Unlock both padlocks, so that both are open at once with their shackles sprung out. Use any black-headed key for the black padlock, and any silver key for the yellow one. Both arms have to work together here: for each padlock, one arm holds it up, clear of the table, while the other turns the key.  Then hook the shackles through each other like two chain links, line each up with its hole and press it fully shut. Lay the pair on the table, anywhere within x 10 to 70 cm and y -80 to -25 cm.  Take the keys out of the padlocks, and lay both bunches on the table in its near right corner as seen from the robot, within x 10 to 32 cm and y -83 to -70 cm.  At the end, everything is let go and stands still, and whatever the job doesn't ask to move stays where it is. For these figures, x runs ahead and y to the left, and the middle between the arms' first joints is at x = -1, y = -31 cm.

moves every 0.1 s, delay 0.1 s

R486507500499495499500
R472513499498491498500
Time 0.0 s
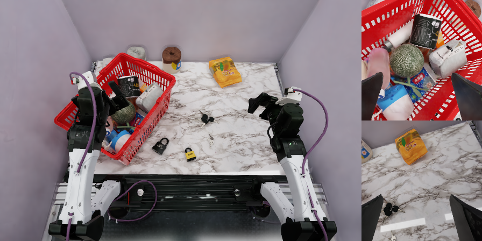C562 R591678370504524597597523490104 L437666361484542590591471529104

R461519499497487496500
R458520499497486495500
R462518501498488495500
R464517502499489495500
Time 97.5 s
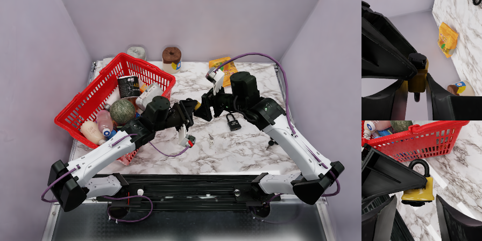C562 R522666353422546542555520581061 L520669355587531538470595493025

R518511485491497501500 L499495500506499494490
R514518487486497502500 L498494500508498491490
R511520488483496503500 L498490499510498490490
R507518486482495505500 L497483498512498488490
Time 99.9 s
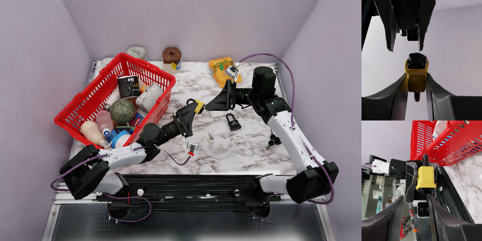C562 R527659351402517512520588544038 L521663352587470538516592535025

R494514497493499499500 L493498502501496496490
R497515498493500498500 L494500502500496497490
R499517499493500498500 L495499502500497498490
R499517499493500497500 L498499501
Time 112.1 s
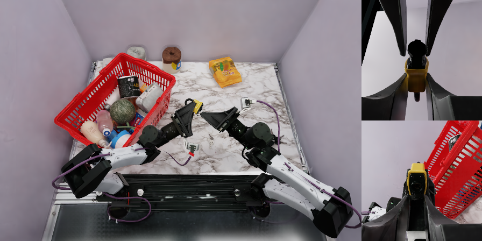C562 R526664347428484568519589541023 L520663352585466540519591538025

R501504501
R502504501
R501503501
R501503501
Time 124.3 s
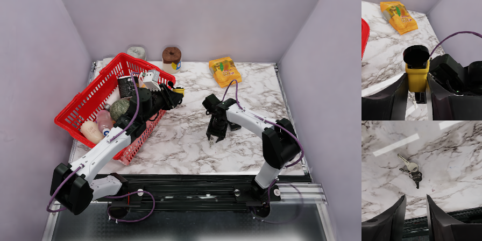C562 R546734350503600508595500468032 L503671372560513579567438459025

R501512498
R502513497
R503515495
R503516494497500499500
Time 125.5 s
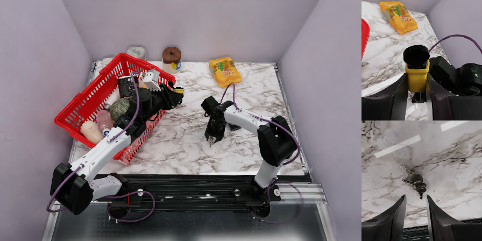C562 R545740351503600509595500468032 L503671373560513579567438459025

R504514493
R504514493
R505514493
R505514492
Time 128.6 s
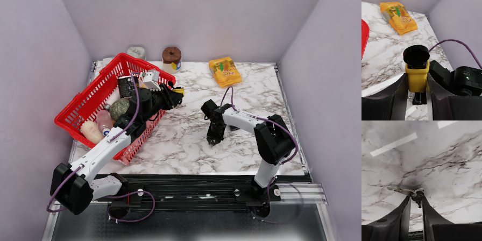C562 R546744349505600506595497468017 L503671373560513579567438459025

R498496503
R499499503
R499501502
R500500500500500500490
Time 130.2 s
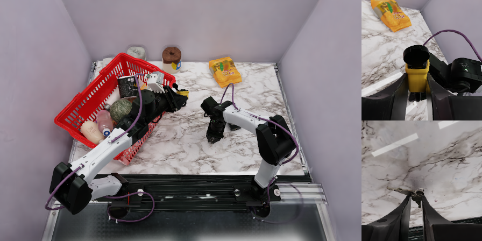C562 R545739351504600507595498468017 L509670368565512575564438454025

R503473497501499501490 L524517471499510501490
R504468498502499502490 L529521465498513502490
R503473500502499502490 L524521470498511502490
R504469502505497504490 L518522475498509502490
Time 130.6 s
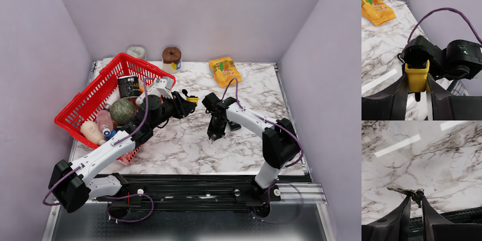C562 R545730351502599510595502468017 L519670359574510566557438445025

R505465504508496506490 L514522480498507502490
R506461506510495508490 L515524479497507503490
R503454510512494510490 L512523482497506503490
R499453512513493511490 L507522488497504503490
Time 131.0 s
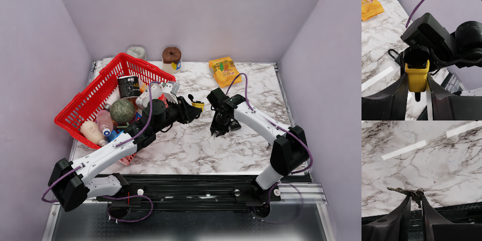C562 R547718353496598520595510471017 L524670354578509561553438442025

R496455512512493511490 L502523494497502503490
R493457512512492511490 L500524496497501504490
R491457513512492512490 L500524496496501504490
R489456514513492512490 L500524496496501504490
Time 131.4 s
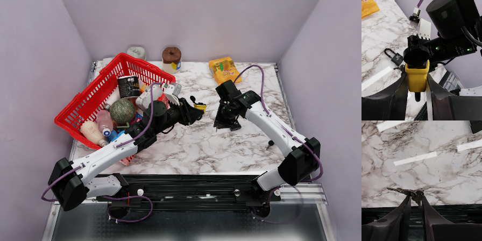C562 R546704357485593533595523477017 L524670353579508561552438441025

R490468510509493509490 L500522496497501504490
R488467511510493509490 L501514497498501502490
R486465513510493509490 L501506498
R483459516512493510490
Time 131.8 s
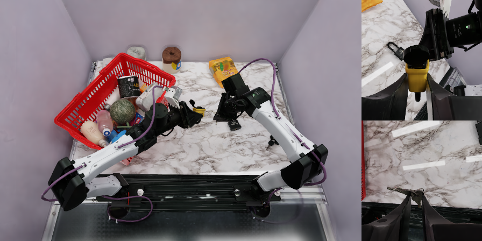C562 R544694360477589541593532484017 L524675353579513560554438443025

R486466514510494509490
R484466514511494509490
R482466515511493509490
R479458519513493510490
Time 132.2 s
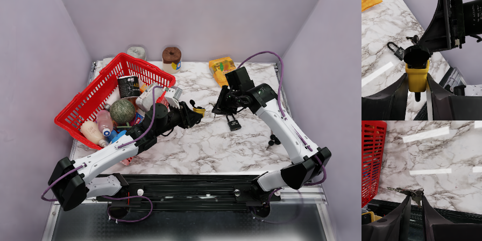C562 R541685363471583547592538489017 L524675353579512561554438442025

R480465517512493509490
R477469519511493508490
R474473520510493507490
R470465524512492509490
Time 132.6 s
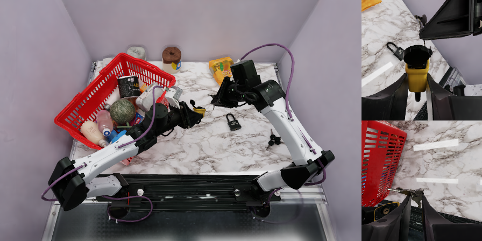C562 R538672367463575556589546497017 L524675353579512560553438442025

R474472520511493508490
R471474516511492508490
R470477513511492508490
R467475513512492508490
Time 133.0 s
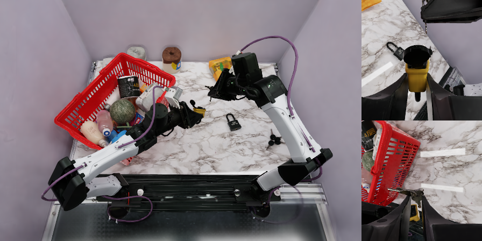C562 R534665370458569560586550502017 L524675352579512560553438442025

R472480513511493507490
R478491508508495505490
R482500504506496504490
R484505500505497503490
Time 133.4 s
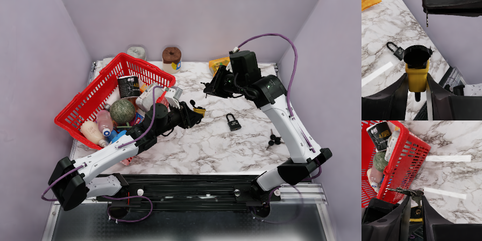C562 R529660370453563562584554509017 L524675352579512560553438442025

R487507498504497503490
R489502498505498503490
R491496502506499504490
R491496502506499504490
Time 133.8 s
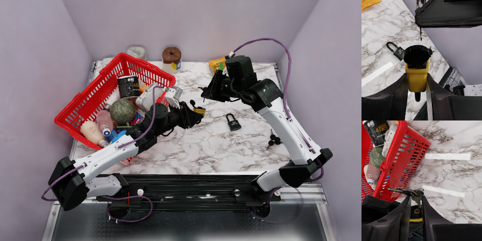C562 R528664367453564561584552511017 L524675352579512560553438442025

R490499501505499504490
R490502500504499504490
R490501501504499504490
R491498503504500504490
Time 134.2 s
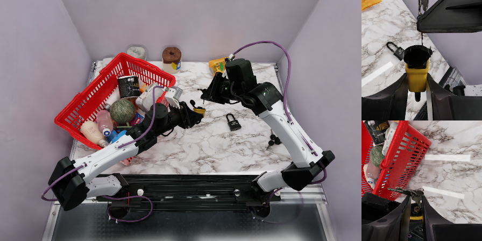C562 R527665365453563561584552511017 L524675352579512560553438442025

R491496506504500504490
R491495506504500504490
R491496506504499504490
R491496506504499504490
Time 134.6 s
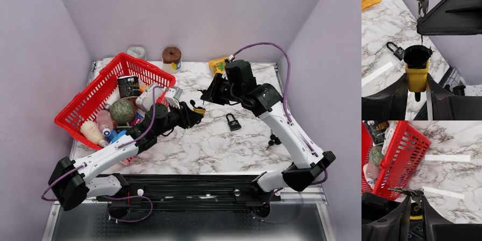C562 R527665366453563562584553511017 L524675352579512560553438442025

R492496505503499504490
R494496504503499503490
R496496502502499503490
R497498500
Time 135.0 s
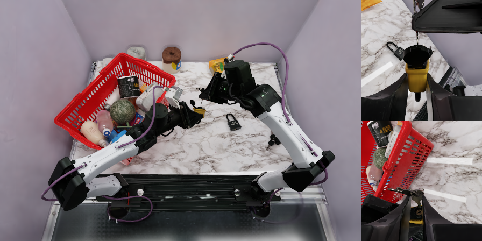C562 R526664367451560564583554513017 L524675352579512560553438442025

R498499499
R499499498
hold
hold
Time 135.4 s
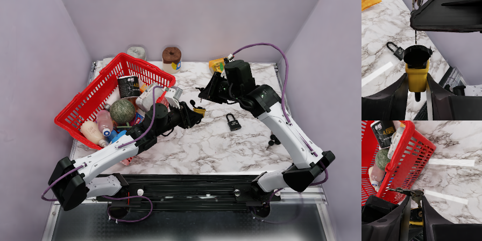C562 R525664367450559564582555514017 L524675352579512560553438442025

hold
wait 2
R500502497501499498490
R499504494502498497490
R498505492503496496490
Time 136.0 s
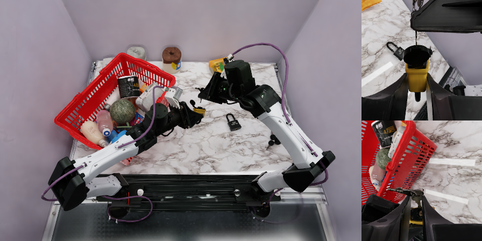C562 R524664366449559563582555515017 L524675352579512560553438442025

R499506494504497495490
R500506497504498495490
R501507499504499495490
R502506500503500496490
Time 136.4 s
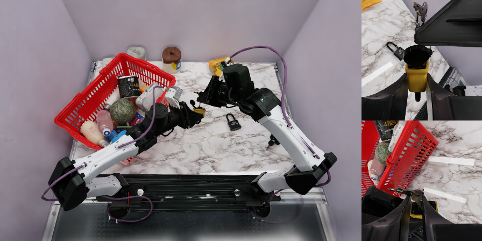C562 R523665363448559561582554518017 L524675352579512560553438442025

R503505502503500497490
R503503503503500497490
R502503504503500497490
R502504504502500497490
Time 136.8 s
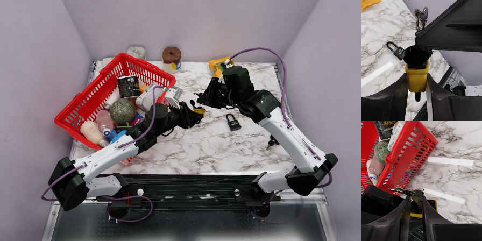C562 R524665362448559562582553519017 L524675352579512560553438442025

R502504504502500497490
R502503503502500497490
R501502503
R500501502
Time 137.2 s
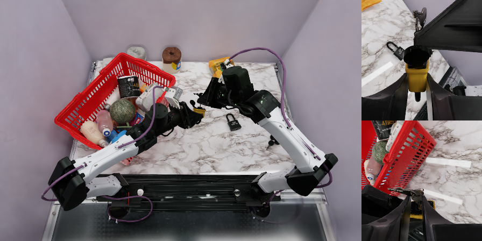C562 R524666363449559563583551520017 L524675352579512560553438442025

R500501502
hold
hold
hold
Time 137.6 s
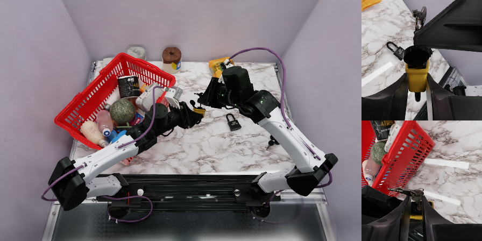C562 R524666363450558563584550520017 L524675352579512560553438442025

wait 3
R499504499
R498506497
R498506497
R499503496
R499501496 L501497500
R500500496 L501497499
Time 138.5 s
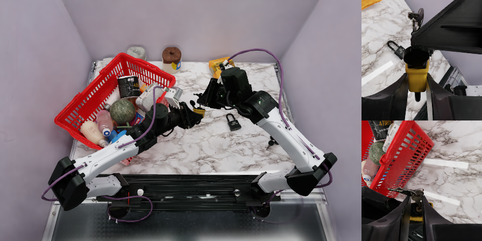C562 R524668363450559564584550520017 L524676352579513560554438443025

R500500495 L501497500
R500500495 L501497500
R500500495 L501497500
R501500495 L500497500
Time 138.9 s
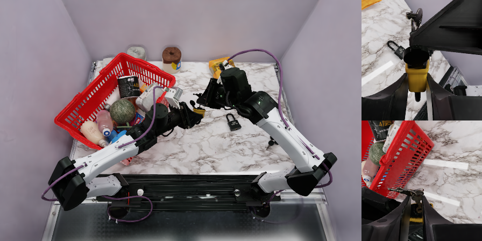C562 R524668363450558564584550520017 L524676352579513560554438443025

R501500495 L500498500
R500500496 L500497500
R500501497 L500498500
R500502498 L500498500
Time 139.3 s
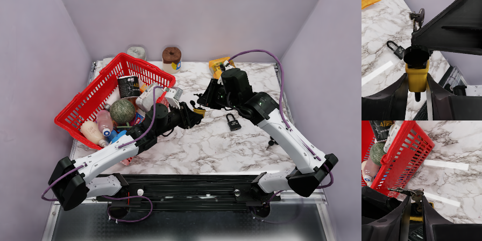C562 R524667363450558564584550520017 L524676352579513560554438442025

R500502499
R500502499
R501502499
R500502500
hold
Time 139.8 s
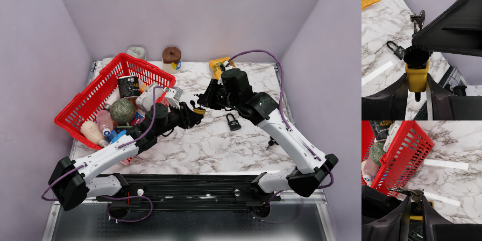C562 R524667362450559564584550520017 L524676352579513560554438442025

hold
hold
R500500502
R500499502
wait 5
R500500500501498503490
R499501499501497505490
R499502498501496505490
R498502496501496505490
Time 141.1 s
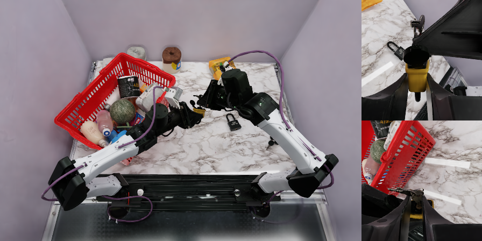C562 R524668362448558563583552521017 L524676353579513560554438443025

R499501496501500500490
R499501497501504496490
R500501497500506494490
R501501496500508492490
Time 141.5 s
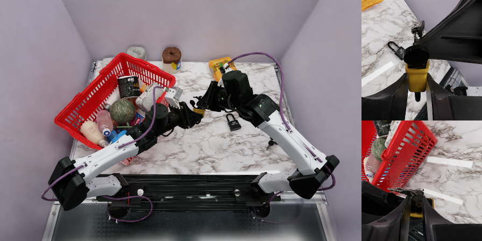C562 R523669360449559562584551521017 L524676353579513561554438443025

R500502497500505496490
R500503496500501500490
R500503496500499503490
R499504495501498504490
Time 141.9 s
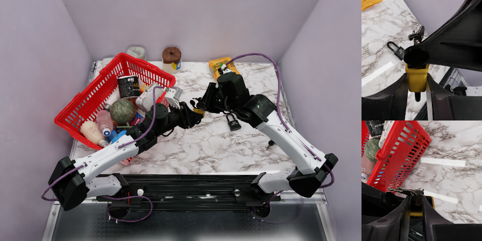C562 R523670360453561564586548518017 L524676353579513560554438443025

R500502497501499503490
R499501499500498503490
hold
R498501498
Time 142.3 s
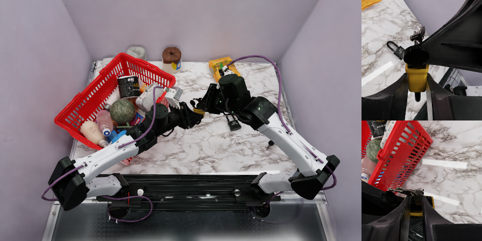C562 R524670360452559565585549519017 L524676352579513560554438442025

R498501498
R498501498
R498501498
R498501498
R498501499
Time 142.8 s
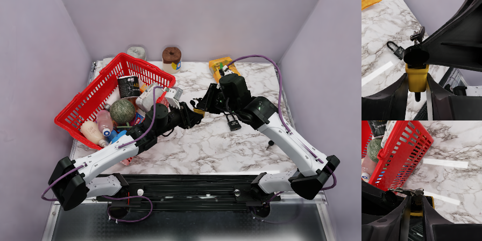C562 R524670360451559564585550519017 L524676352579513560554438442025

R498501499
R498501499
R498501499
hold
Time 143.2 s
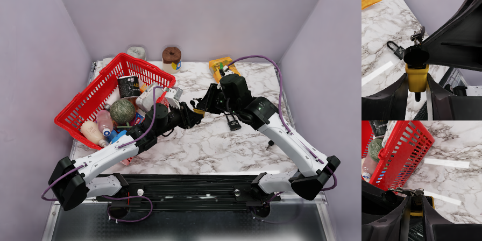C562 R524670360450558564584551520017 L524676352579513560554438442025

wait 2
R500500500499505494490 L500499501500498502490
R500501500498509489490 L500499501501497504490
R501500500497513484490 L500499501501495506490
R502500500496516481490 L499499501501494508490
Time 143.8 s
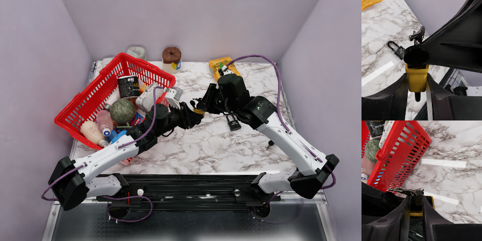C562 R523670360457562565588544516017 L524676353577514562556439444025

R503499500496517481490 L500497500501494509490
R504498500497518482490 L501496500502494509490
R505497499498514488490 L501496500502496507490
R505498498499510493490 L501497499501498506490
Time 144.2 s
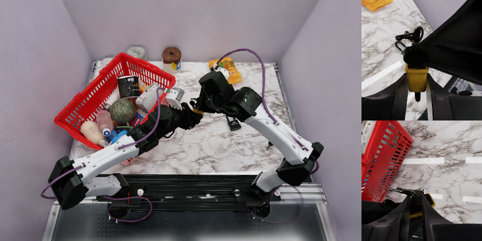C562 R523671360478571567596527503017 L523677353572518567563444447025

R505497499500507497490 L502496499501500504490
R504495499501505499490 L502494500
R503494501502504499490 L501494502
R502495501502503499490 L501494502
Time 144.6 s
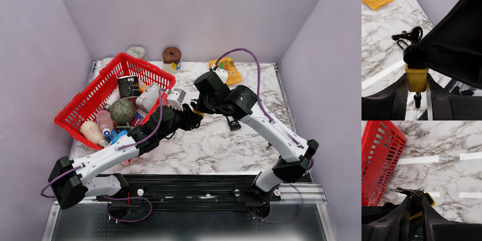C562 R524671359481572566597526500017 L523677352572519566564445446025

R502496501501503499490 L501495502
R502498501 L501498502
R502501501
R502503501 L501502501
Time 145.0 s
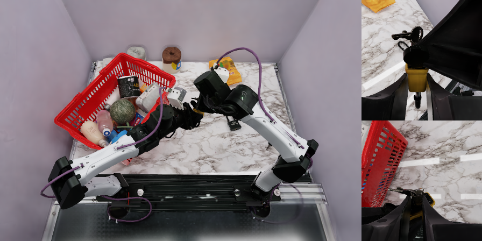C562 R524669359482571568596527498017 L523675352572519567565446446025

R502503500 L501502501
R502502500
hold
hold
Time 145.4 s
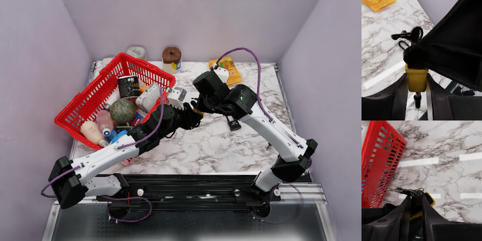C562 R524670360483572568597526497017 L523676352572520567565447446025

hold
R501498503501500500490 L501504499499501501490
R501494506503501500490 L501508497498501502490
R501492508504500502490 L501511496497502502490
R501490509504500504490 L501514495496503503490
R500488510506497508490 L501515494495504501490
R498487509507493513490 L501517493495506500490
R498486509508490517490 L501516493494507498490
R497482508509488520490 L501514492494508496490
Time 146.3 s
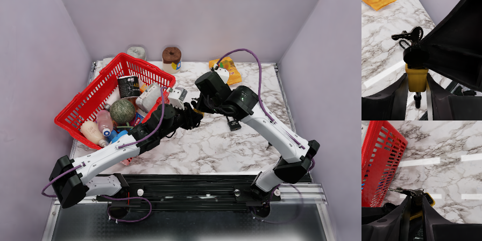C562 R524671360477570567595531500017 L524677353572521566565446446025

R496480508510486520490 L501513491494508495490
R495480509511486519490 L501514490494509494490
R494480510512486519490 L501517490494509494490
R494478510513486519490 L501519489493509494490
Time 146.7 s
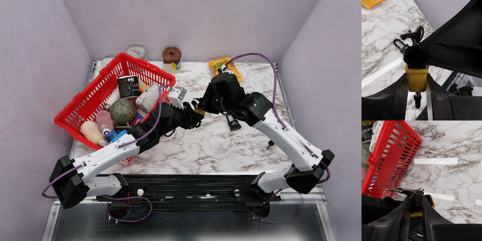C562 R525670360459564565588546511017 L524676353576518562559442444025

R494478510512489516490 L501517489494508496490
R495477509510492511490 L501515490495506497490
R495476509510496507490 L500517490495505500490
R496477509509499505490 L500521488494505502490
